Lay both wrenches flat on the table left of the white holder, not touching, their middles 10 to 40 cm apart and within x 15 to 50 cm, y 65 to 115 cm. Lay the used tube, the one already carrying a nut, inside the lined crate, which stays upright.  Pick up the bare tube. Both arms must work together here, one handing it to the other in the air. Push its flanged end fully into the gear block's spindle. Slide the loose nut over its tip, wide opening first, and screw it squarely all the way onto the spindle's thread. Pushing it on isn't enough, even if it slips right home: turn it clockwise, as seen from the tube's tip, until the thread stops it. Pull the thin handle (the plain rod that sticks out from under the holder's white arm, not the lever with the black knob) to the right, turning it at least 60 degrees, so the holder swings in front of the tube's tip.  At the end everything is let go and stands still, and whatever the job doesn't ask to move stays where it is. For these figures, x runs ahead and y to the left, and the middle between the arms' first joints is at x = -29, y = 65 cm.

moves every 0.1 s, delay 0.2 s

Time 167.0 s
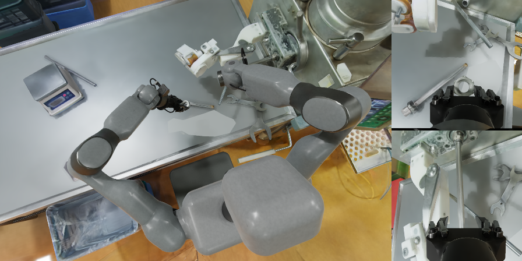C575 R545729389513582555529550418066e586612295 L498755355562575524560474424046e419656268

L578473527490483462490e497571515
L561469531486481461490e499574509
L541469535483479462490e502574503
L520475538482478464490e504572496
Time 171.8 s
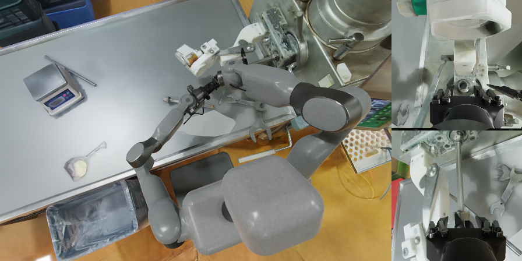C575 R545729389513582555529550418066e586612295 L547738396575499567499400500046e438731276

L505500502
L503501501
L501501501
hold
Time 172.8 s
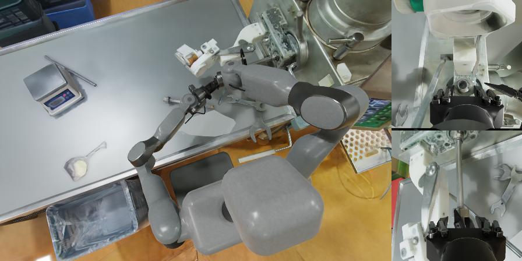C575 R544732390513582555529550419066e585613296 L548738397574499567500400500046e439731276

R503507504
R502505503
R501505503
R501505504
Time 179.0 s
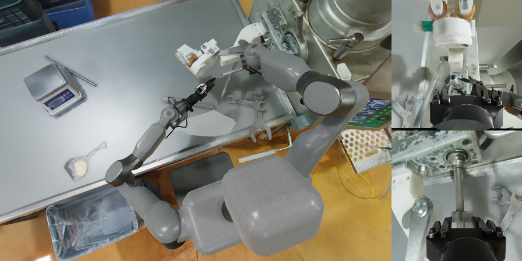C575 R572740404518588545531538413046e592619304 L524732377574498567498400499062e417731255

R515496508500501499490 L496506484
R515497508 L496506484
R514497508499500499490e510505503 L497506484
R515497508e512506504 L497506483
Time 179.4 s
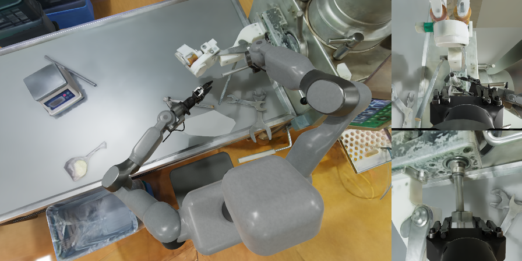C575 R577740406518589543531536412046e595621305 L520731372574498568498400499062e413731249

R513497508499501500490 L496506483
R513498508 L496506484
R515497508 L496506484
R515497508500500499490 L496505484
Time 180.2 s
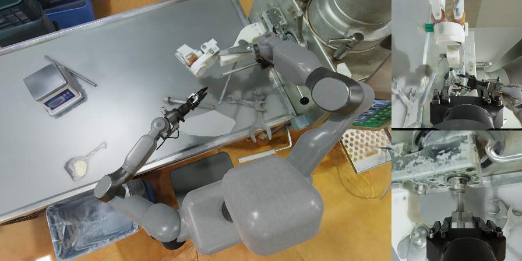C575 R587739409519590538531531410046e600624307 L514728362574498567498400499062e408729239

R515497508 L496506485
R514497507500500499490 L498506486
R513497507e509507503 L498506487
R512497507500501499490e510507503 L499506487
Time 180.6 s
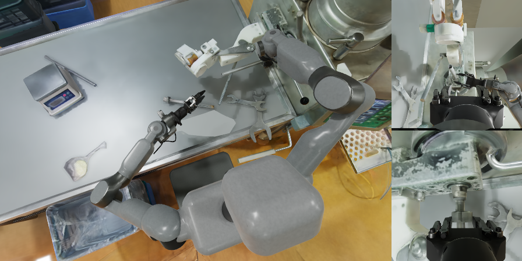C575 R590739411519591537532530410046e602625308 L511727358574498568499400499062e406728235

R507498505 L501507491
R507498505 L503508494
R508498506 L504508496e503507497
R510498506 L503509496e503507497
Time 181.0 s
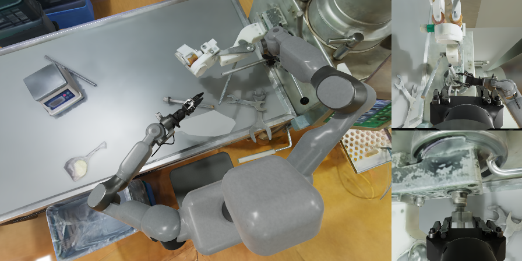C575 R593739412520591536532528410046e605627309 L509727355574498567498400499062e404727232

R510498506 L504508497
R507498505e508505501 L505508497
R507498505e509505501 L504506498
R506498505 L502504498
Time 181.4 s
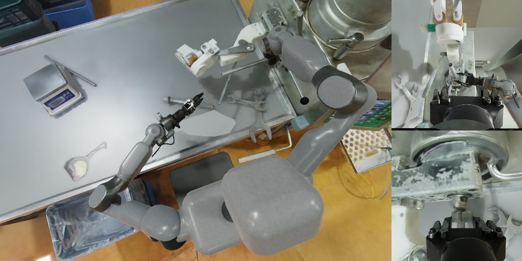C575 R596739413520591536532528410046e606628309 L510728354574499567499400499062e405728231

R508498505 L501503499
R510498505
R509498505
R510498505
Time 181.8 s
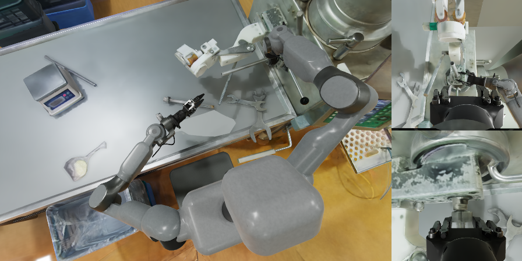C575 R597739413520591536532528410046e608629309 L510729354574499567499400500062e405729231

R509498505 Le503506498
R509497505502500499490 Le503506498
R511497506504501500490
R513497506505501500490e516504495
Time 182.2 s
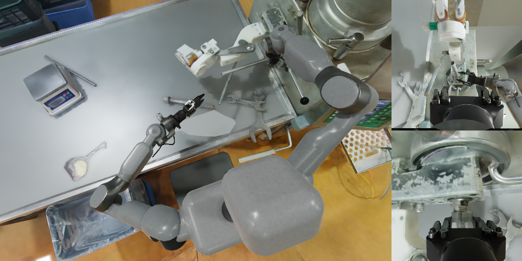C575 R597739414519591536532529410046e610630309 L510729354574499567499400500062e405729231

R515498506504501500490e517505495
R515498506503502500490
R515497506506502500490
R516497507510502500490
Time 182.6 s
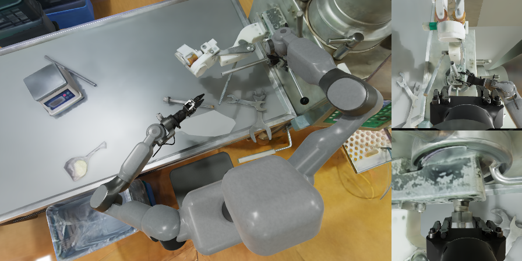C575 R597739414516591539533532411046e613630307 L510729354574499567499400500062e406730231

R516497506507502500490
R515499504503502499490
R511499503
R511499503
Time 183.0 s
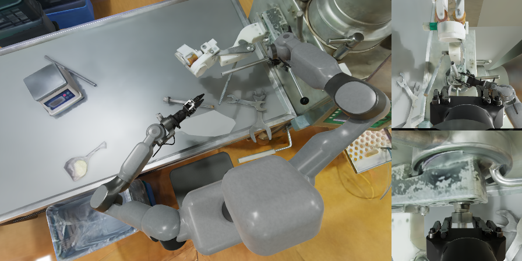C575 R599738415515588546531540414046e618630305 L510729354574499567499400500062e406730231

R511499503
R511499503
R511499503
R511499503
R511498503505502500490
R511497503509502501490
R511496502510501502490
R511496502510501502490
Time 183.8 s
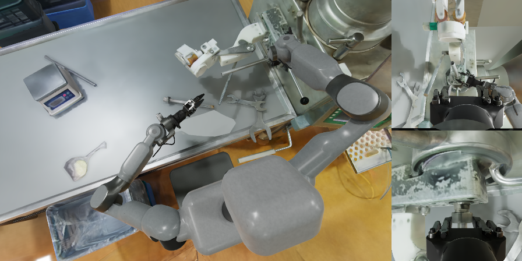C575 R599738415514585551530545416046e620631303 L510729354574499567499400500062e406730231

R511496502506502501490
R511496502502502500490e510505496
R511496502e505503499
R511496502501503498490
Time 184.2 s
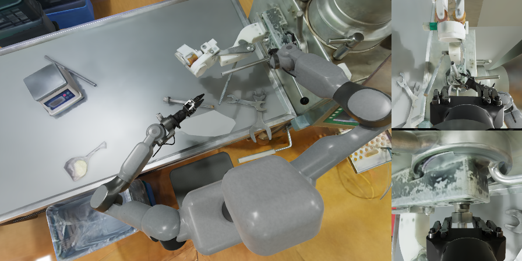C575 R599738415510581557530552420046e626632300 L510729354574499567499400500062e406730231

R511496502501503498490
R511496502501503498490
R511496502501503498490
R511496502
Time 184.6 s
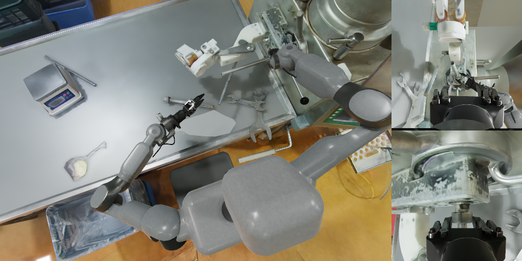C575 R599738415510581557529553420046e627633300 L510729354574499567499400500062e406730231

R511496502
R511496502504502500490
R511495502508502501490
R511494502510502502490
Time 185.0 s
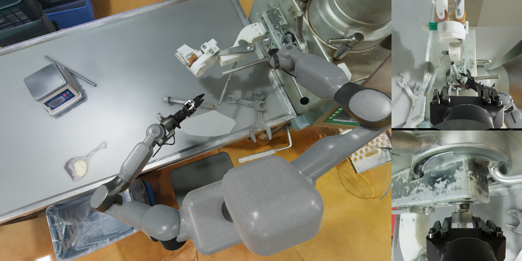C575 R599738415510581558529554421046e628633299 L510729354574499567499400500062e406730231

R511494501510503502490
R511494501506503501490
R511495501502503500490
R500500500500500500490
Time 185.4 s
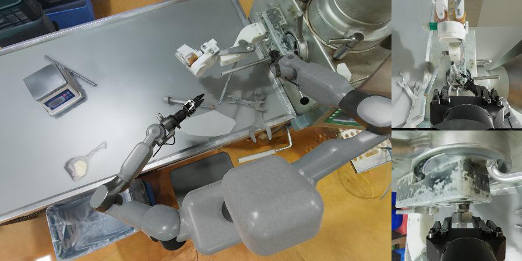C575 R599737415507574567526564428046e634636296 L510729354574499567499400500062e406730231

R500500500
R501499501
hold
R500501502503501501490
R500503503506501502490
R500503503506500502490
R500505503506499503490
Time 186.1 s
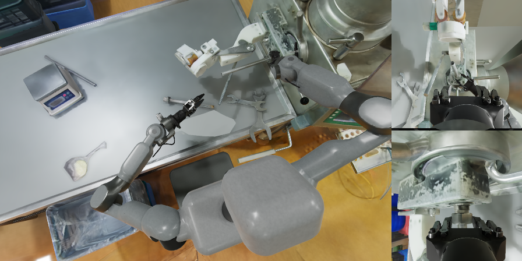C575 R599737415507571570525567430046e636637295 L510729354574499567499400500062e406730231

R500506504507499503490
R500500500500500500490
R500500500500500500490
R501498502
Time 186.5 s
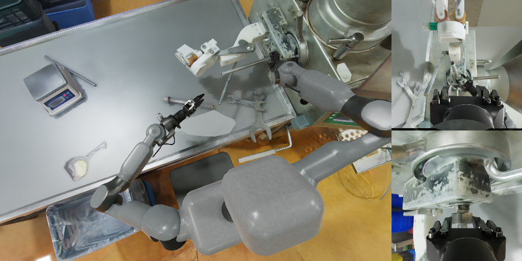C575 R599738416506568573524570433046e638640294 L510729354574499567499400500062e406730231

R501498500
R500498500
R500496501504500501490
R500495501508500502490
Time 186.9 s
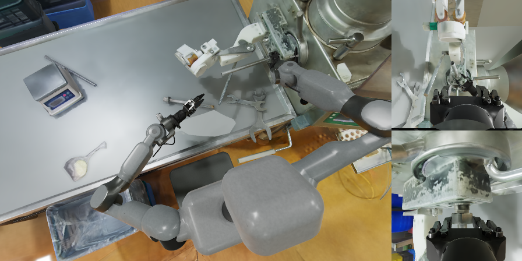C575 R599738416506568573524570433046e639641294 L510729354574499567499400500062e406730231

R500493501510500503490
R500492501510500504490e510506492
R500493501506500503490e503500495
R500500500500500500490
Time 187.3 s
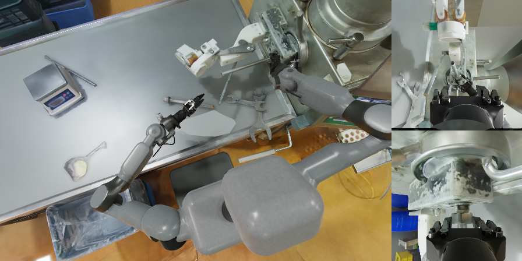C575 R599738416504562578523576439046e642643293 L510729354574499567499400500062e406730231

R500500500500500500490
R499498502
R501499502
R502499502
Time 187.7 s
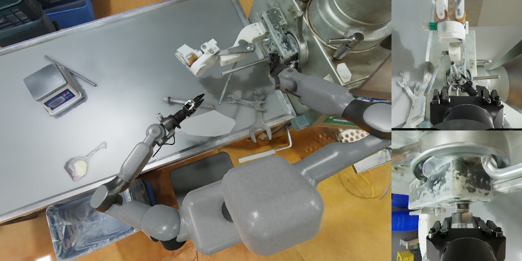C575 R598737416503561579522577440046e641642293 L510729354574499567499400500062e406730231

R502499502
R502499501505500501490
R502500500508500502490
R502501498509500504490
R503501498509500504490
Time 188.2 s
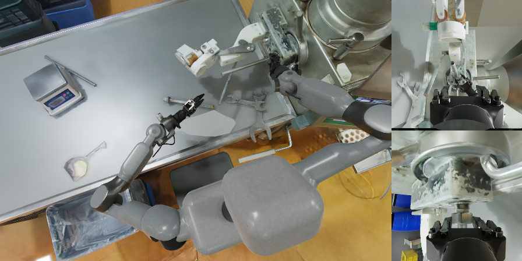C575 R598737416502556583521581445046e644645292 L510729354574499567499400500062e406730231

R504501499506501502490e503503498
R505500501e496494502
R505500501
R505500501
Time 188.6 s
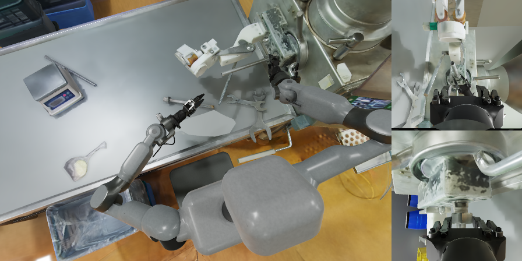C575 R598738415499549587517586452046e647649290 L510729354574499567499400500062e406730231

R505500501
R505500501
R505500501
R505500501
R504499502
R504499503
R505498505
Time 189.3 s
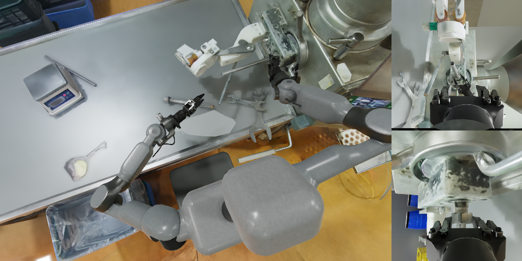C575 R598738415500549587518586452046e646648291 L510729354574499567499400500062e406730231

R505498506e493492503
R507497506502501500490e496495502
R510496506505501500490
R511497505505501501490
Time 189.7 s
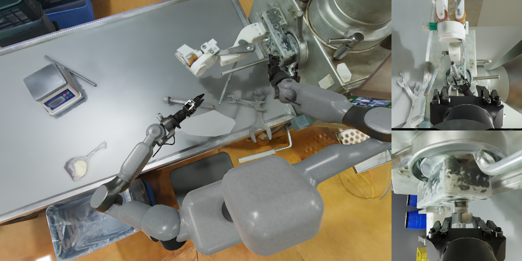C575 R597738415499549587517586452046e645647291 L510729354574499567499400500062e406730231

R512499504505502501490
R514498505506502501490
R514498506506502501490e501502501
R516498506507503501490e501503502
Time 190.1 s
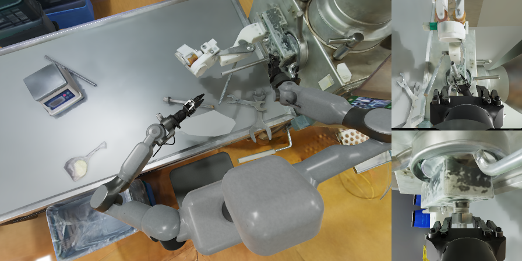C575 R597737416497544590516589457046e647649291 L510729354574499567499400500062e406730231

R518498506509503500490
R517499506506503500490
R512500505
R511499504
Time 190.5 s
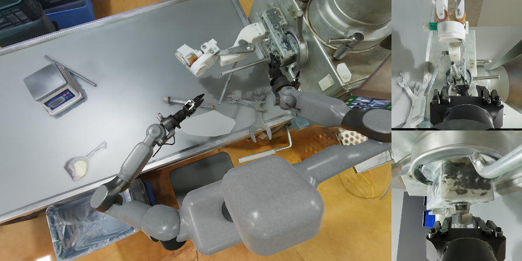C575 R599737416496535594513593466046e648652291 L510729354574499567499400500062e406730231

R511499504
R511499504
R511499504
R511499504
R511499504
R511499504501502499527
R511499504501502499527
R507499504501501500522
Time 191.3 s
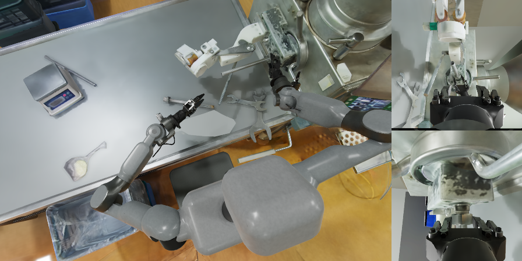C575 R600737417496535594513593466047e649653291 L510729354574499567499400500062e406730231

R501497503501500500506
R501497502
R500497501
R500498501
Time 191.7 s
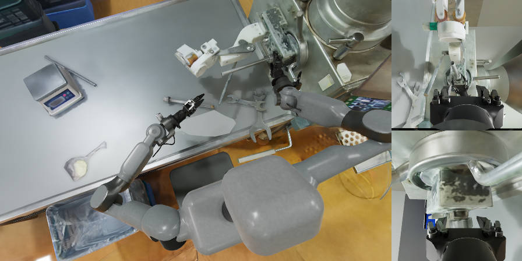C575 R602738417498535594512593466071e649652291 L510729354574499567499400500062e406730231

R499499500492500497500
R499500500484501494500
R498492502483501491500
R497493502484500491500
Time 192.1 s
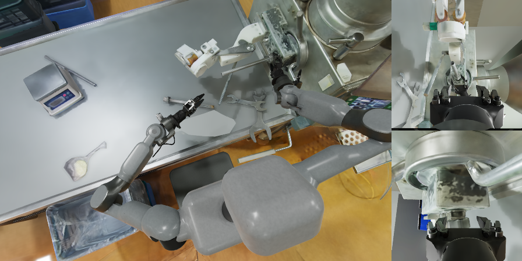C575 R602739416500546589515588454071e645647292 L510729354574499567499400500062e406730231

R497494502483500491500
R499495503483500491500
R498493504483500491500e469481514
R499496502482501491500e471488516
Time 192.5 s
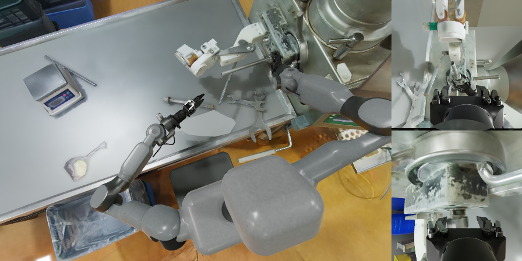C575 R602739416506565576523573436071e634635295 L510729354574499567499400500062e406730231

R497496504483501492500
R498496504483500492500
R498497503483500491500
R499497503483501491500
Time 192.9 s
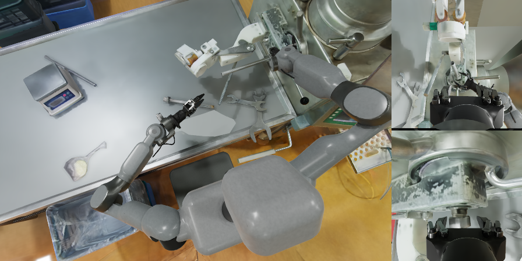C575 R601739415515582556529550419071e621629301 L510729354574499567499400500062e406730231

R498498503482501491500e463510529
R498498504482501492500e464516531
R497500505490500496500
R498500505
